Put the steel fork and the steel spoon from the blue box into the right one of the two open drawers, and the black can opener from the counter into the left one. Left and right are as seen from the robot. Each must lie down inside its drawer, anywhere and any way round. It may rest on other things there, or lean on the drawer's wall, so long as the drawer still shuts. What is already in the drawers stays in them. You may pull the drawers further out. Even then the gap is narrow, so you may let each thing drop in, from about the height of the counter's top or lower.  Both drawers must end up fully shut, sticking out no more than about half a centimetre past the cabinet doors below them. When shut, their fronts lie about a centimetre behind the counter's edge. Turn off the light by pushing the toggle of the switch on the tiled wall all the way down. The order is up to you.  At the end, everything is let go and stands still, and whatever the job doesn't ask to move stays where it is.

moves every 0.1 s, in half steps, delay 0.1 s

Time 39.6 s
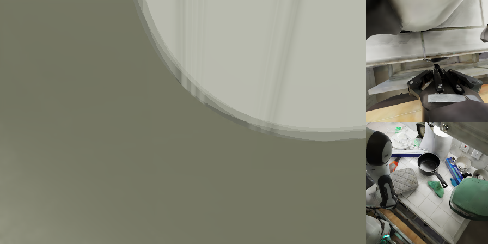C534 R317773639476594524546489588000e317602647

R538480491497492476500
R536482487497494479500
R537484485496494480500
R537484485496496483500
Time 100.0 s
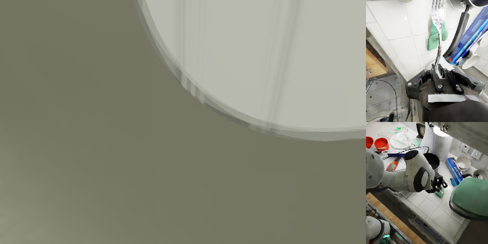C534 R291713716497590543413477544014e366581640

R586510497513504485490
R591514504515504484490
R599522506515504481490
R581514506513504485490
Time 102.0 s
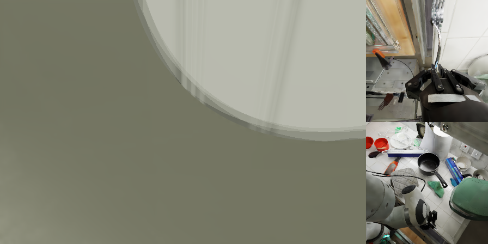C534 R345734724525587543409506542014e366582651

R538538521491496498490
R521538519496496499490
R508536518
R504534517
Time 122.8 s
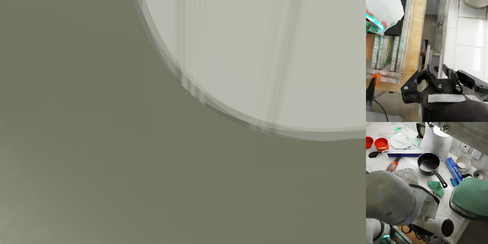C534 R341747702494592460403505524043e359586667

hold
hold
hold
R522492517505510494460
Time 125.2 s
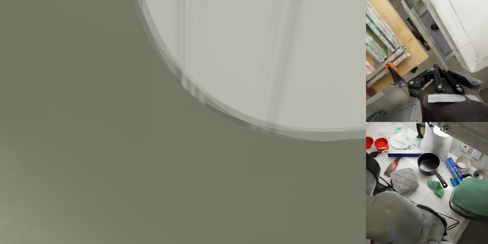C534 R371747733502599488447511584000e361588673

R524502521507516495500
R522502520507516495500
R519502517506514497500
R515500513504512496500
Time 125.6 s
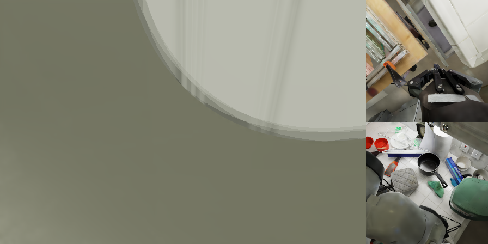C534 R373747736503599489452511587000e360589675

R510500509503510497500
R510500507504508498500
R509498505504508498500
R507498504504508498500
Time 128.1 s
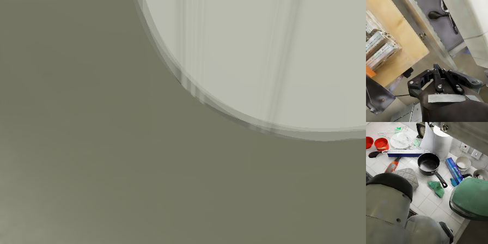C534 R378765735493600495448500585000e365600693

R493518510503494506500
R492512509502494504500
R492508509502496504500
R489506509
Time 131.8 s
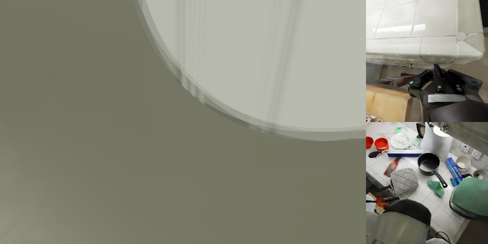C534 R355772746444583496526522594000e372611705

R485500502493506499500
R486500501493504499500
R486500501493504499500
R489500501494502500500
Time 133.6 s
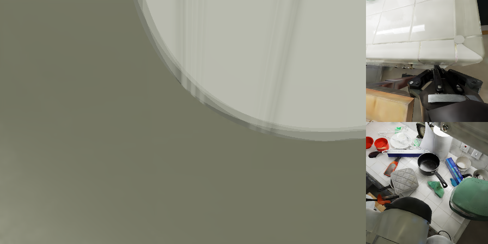C534 R353772746444583495528524593000e370610704

R566394436513490468500
R556372426516490461540
R538358422519488461540
R521350417519488461540
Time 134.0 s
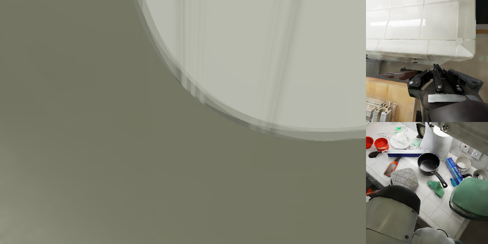C534 R358760742456590497525516596012e368599692

R513350414519488464540
R518386430517492472540
R521424446513498482540
R532460462509500490540
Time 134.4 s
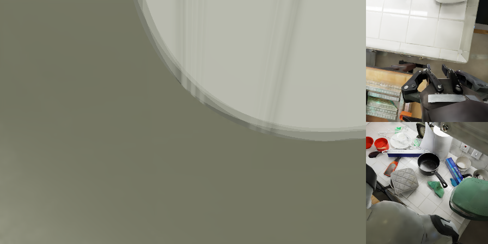C534 R355743735467594500521508598049e367587673

R538482473508502491535
R540494482505502491526
R537494485505502491516
R529492489505500494507
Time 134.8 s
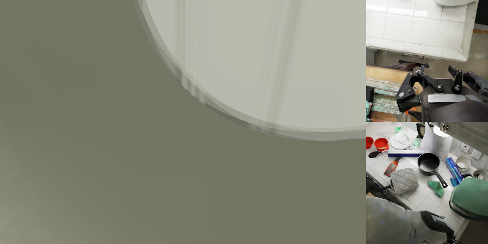C534 R358742732470595501521506598085e368585667

R517490493506500497500
R508490497
R503494500
hold
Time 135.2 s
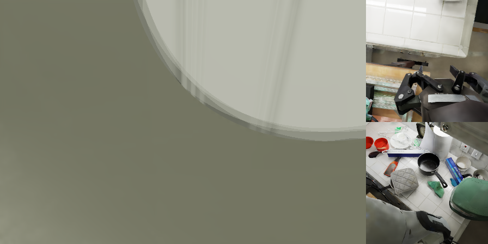C534 R360741731471596503522504597084e369584665

hold
R500504503
R499504501
R499504501
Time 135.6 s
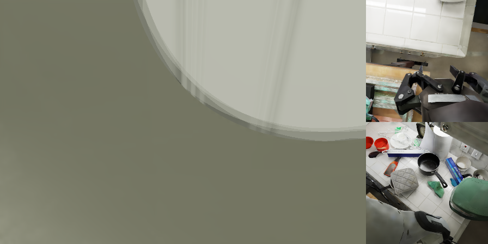C534 R360740731471596503522503597084e369584664

R499504501
R499504501
R499504501
R499504501
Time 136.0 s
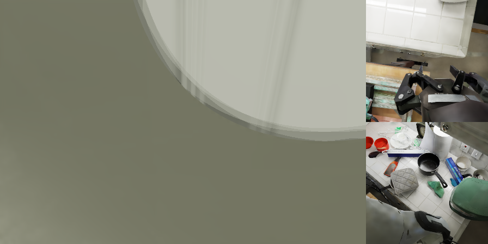C534 R360740731471596503521503598084e369584664

R499504501
R500504503
R500504503
R500504503
R500502503
R499502504
R499500504
R499500504
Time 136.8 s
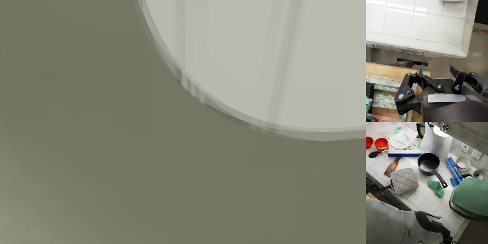C534 R360741731471596503521503598084e369584665

hold
hold
hold
hold
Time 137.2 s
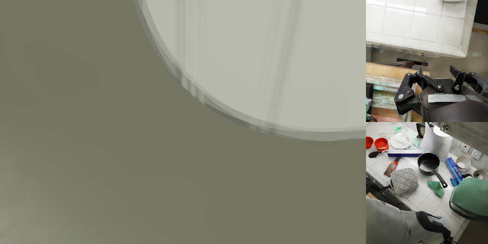C534 R360741731471596503521503598084e369584665

done
